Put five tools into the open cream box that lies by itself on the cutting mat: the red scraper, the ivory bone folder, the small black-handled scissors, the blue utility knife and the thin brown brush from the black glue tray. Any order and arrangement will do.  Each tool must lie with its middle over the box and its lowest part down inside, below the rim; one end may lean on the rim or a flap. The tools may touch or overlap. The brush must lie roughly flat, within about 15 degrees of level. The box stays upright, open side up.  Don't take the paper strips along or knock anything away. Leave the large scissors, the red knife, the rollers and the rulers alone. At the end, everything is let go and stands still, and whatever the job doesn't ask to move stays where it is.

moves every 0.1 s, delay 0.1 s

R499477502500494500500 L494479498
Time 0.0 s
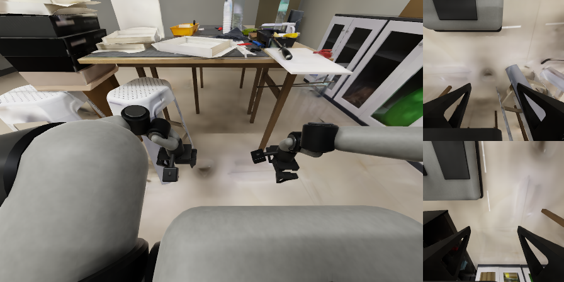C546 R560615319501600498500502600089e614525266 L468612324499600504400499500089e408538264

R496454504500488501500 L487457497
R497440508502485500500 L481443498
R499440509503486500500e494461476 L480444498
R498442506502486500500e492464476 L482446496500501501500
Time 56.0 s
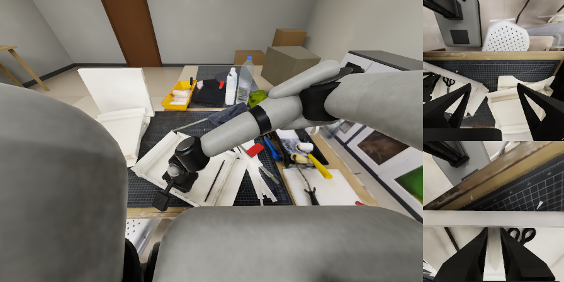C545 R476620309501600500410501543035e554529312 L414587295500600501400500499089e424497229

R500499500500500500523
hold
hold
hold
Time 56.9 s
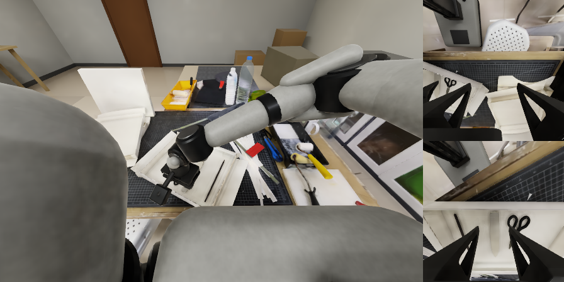C545 R477610311499600501410499543056e558523311 L414587295500600501400500499089e424497229

R526497511499504498500
R523499510499504499500
R525500511499503500500
R534501519499506499500
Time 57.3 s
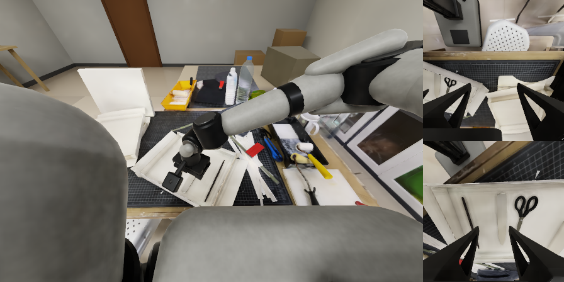C545 R486608317499600501412499548056e567519308 L414587295500600501400500499089e424497229

R534500521500506499500
R532499520500505500500
R533500520500505500500
R534500521500506499500
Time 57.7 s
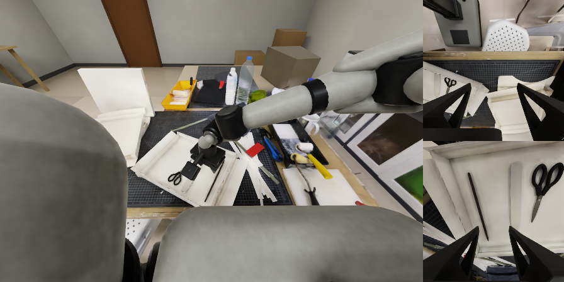C545 R501608325500600499416500555056e578517304 L414587295500600501400500499089e424497229

R533500520501505499500
R533500521501505499500
R534500521500506500500
R533500522500506500500
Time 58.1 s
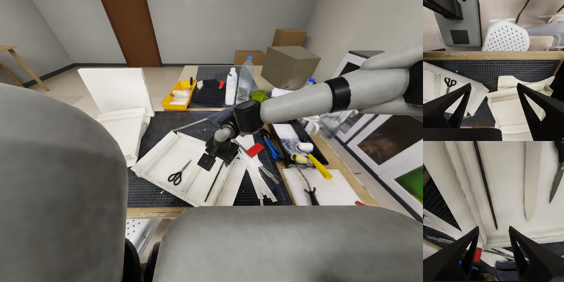C545 R513609333500600500420500560056e586516300 L414587295500600501400500499089e424497229

R533500522500506500500
R532500521501505500500
R532500521501506500500
R532500520500506500500e515504492
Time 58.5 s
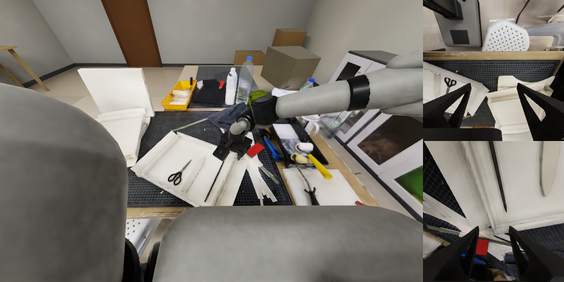C545 R526609341500600500425500566056e591515296 L414587295500600501400500499089e424497229

R532500520500505500500e514505492
R534502519499505499500
R534502518499506499500
R530500517500505500500
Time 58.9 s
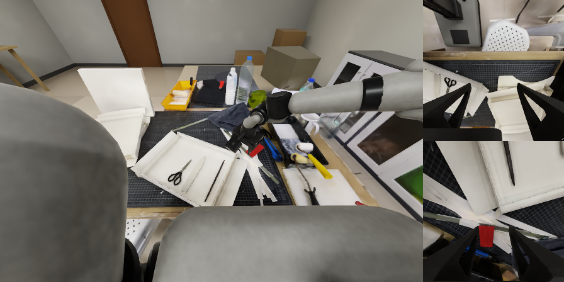C545 R536609348500600501429499571056e596516293 L414587295500600501400500499089e424497229

R525500514499504500500
R521501512499504499500
R512500506
R509500503
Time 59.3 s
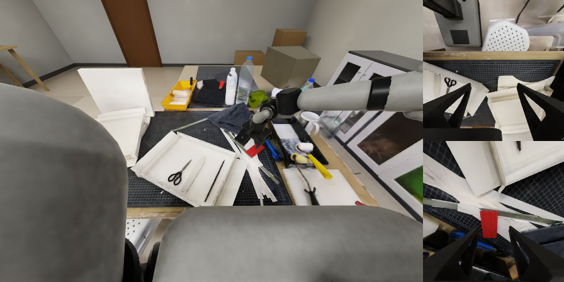C545 R546610354500600501434500575056e598517292 L414587295500600501400500499089e424497229

R510499505499501500500
R513499506
R511500504500502500500
R508500502
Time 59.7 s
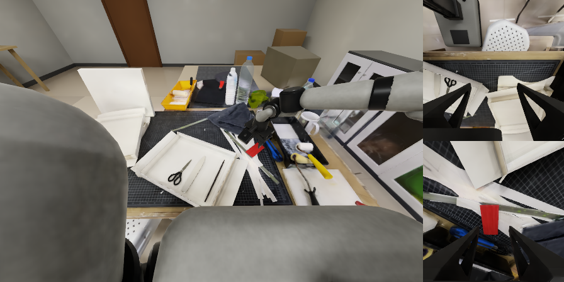C545 R548610356500600501434499576056e598517292 L414587295500600501400500499089e424497229

R507500503
R507499504500501499500
R507499503
R506499503500501500500
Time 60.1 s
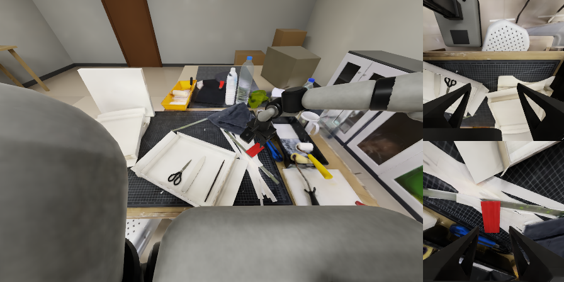C545 R551610357500600501435499576056e599518292 L414587295500600501400500499089e424497229

R506499503
R504500501
R502499500
R502499500
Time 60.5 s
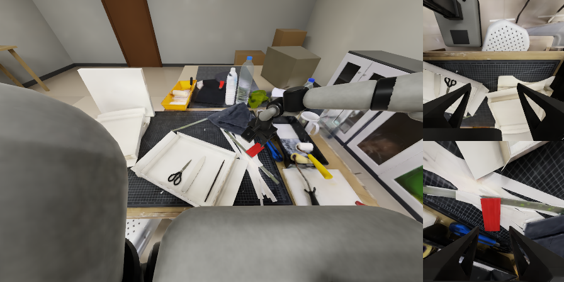C545 R552610358500600501436499577056e599518292 L414587295500600501400500499089e424497229

hold
R502499500
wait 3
R501507498499499500500
R501514496499497500500
R500518495
R498515497
R497513497
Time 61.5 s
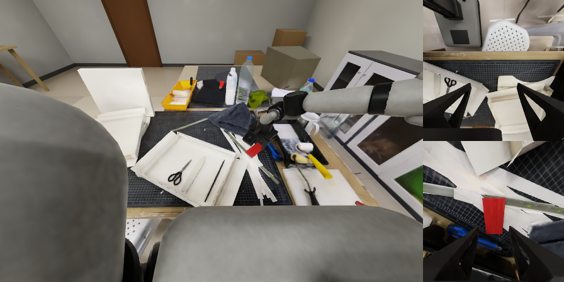C545 R554615357500600500434500576056e599520292 L414587295500600501400500499089e424497229

R497507498
R497506499
R498506500
R497507499
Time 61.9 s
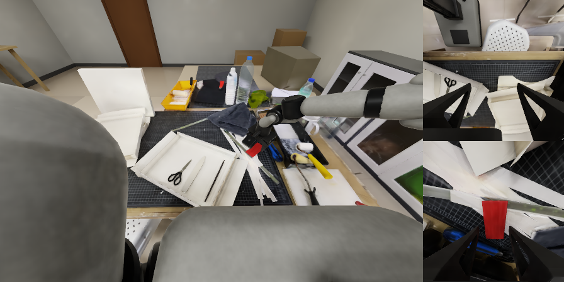C545 R554617357500600500434500575056e599522293 L414587295500600501400500499089e424497229

R497506499
R497506499
R497506499
R497506499
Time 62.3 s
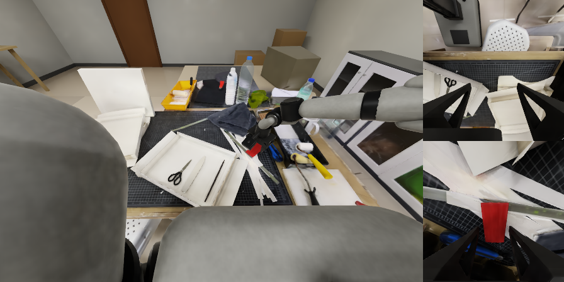C545 R553620357500600500434500575056e599523293 L414587295500600501400500499089e424497229

R498504499
R498502499
hold
hold
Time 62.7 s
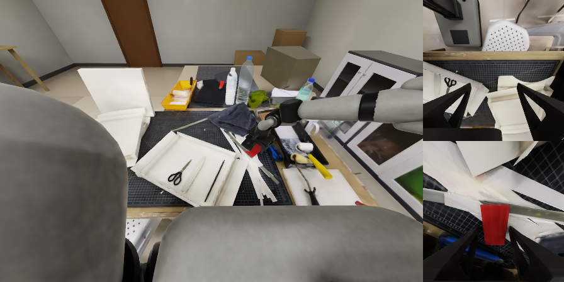C545 R553621357500600500434500575056e599523294 L414587295500600501400500499089e424497229

hold
hold
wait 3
R500499500500499500495
R500499500500499500495
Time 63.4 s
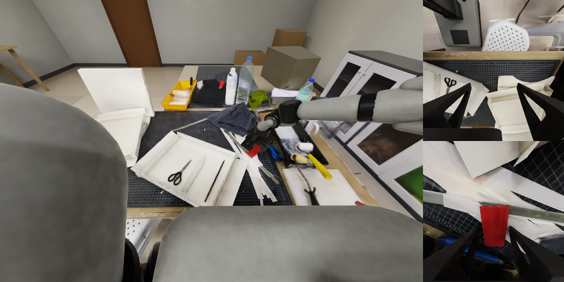C545 R553621357500600500434500575056e598524294 L414587295500600501400500499089e424497229

R500499500500500500494
R500499500500500500494
R500499500500500500494
R500498500500500500494
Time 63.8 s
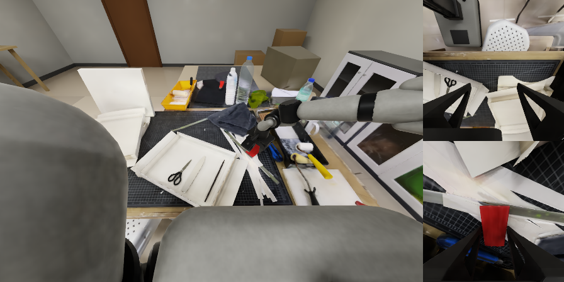C545 R553621357500600500434500575047e598524294 L414587295500600501400500499089e424497229

R500498500500500500494
R500499500500500500494
R500499500500500500494
R500499500500500500495
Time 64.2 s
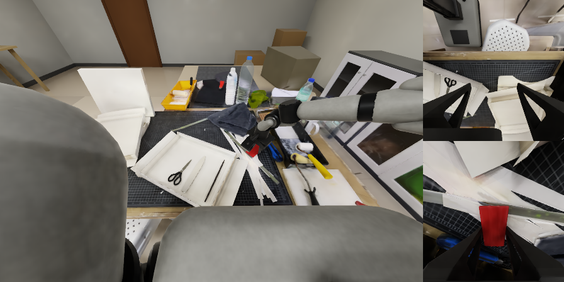C545 R553621357500600500434500575043e598523294 L414587295500600501400500499089e424497229

R498475499500500500495
R496452498500500500507
R485451495501498499500
R476463494502497500500
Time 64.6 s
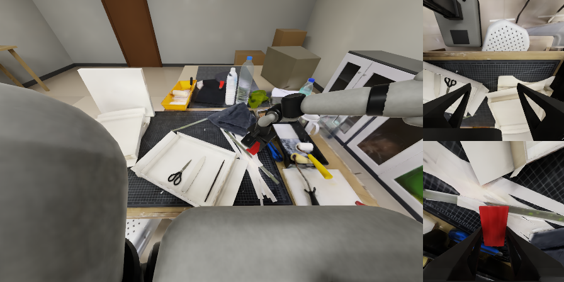C545 R551609356501600501433500574043e598519292 L414587295500600501400500499089e424497229

R468484486500495500500
R467495484499494500500
R466498484499494500500
R467497485500494500500
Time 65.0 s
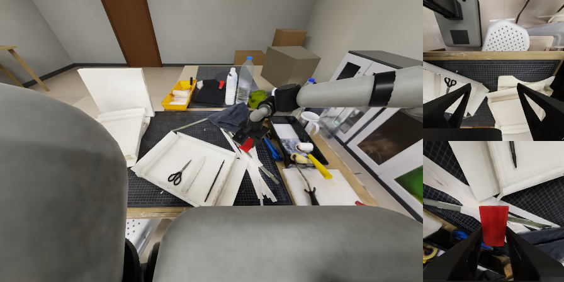C545 R538606351500600500428500570043e596515293 L414587295500600501400500499089e424497229

R466497484500494500500
R466498484500494500500
R466498484500494500500
R467497485500494499500
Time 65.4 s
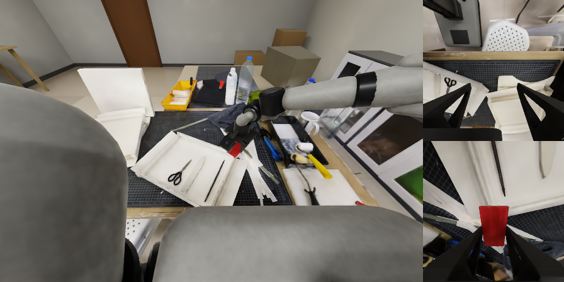C545 R525606345499600501423499564043e591516297 L414587295500600501400500499089e424497229

R467497484500494499500
R466497484500494500500e487506512
R467498483499494500500e486507512
R466498484499494500500
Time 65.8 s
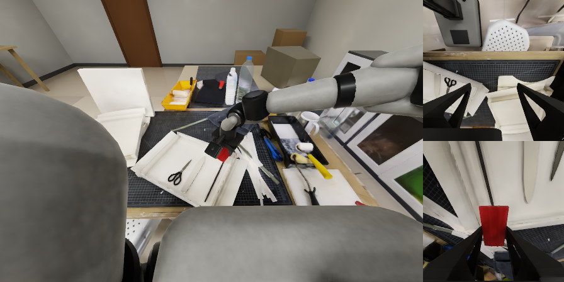C545 R514606340500600501419500559043e586517300 L414587295500600501400500499089e424497229

R465498484500494500500
R465497484500493500500
R465497483500493500500
R466497485500494500500
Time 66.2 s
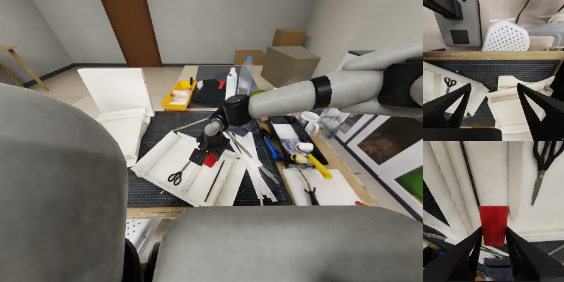C545 R500606334501600500414500552043e579519305 L414587295500600501400500499089e424497229

R466500485500494500500
R467502486500495500500
R480501491
R487508494
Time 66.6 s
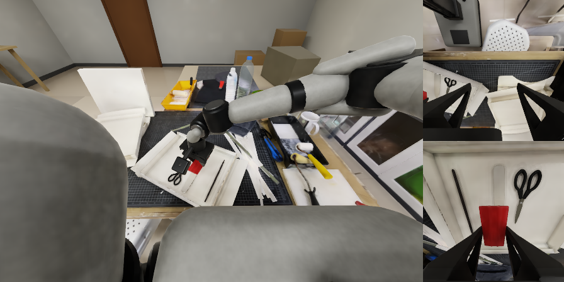C545 R487607327500600500410500544043e570522309 L414587295500600501400500499089e424497229

R490515497500499500500
R488517495
R492508494
R496506499
